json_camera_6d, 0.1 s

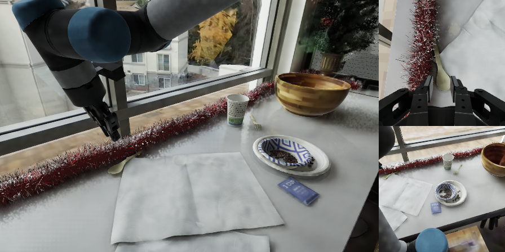R -201 15 548, 17 73 67, 74 35 -57, 26. Camera 390, 3 -89 -45
{"arm": {"position": [-0.201, 0.015, 0.548], "rotation": [0.649, -0.591, 0.479, 0.742, 0.352, -0.571], "gripper": 0.026}}

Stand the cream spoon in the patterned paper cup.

{"arm": {"position": [-0.184, 0.045, 0.590], "rotation": [0.431, -0.856, 0.285, 0.861, 0.295, -0.415], "gripper": 0.026}}
